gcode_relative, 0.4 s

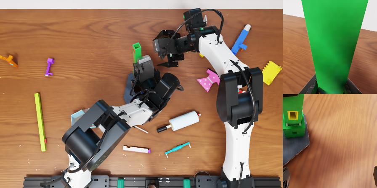R 488 -26 95, 12 72 -68, 92 18 35, 92. L 420 50 122, 89 37 -27, 39 -92 0, 22. Camera 29 36 909, 33 0 -94, 0 -100 0

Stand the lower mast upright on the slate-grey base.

T2 G91 G1 X0.0 Y-0.3 Z-4.6 A0.0 B0.0 C0.0 S0.0
